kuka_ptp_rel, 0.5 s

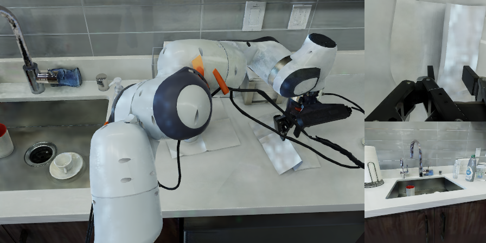R joints -10 42 -59 -95 41 114 -78, 364 -559 70, 0 0 -100, 6 100 0, 44. Camera -201 -6 862, 66 -23 -72, -33 -94 0

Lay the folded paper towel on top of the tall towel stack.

PTP_REL {A1 -1.04, A2 1.82, A3 1.86, A4 -0.67, A5 1.65, A6 2.29, A7 -0.82}
GRIP(44.4)
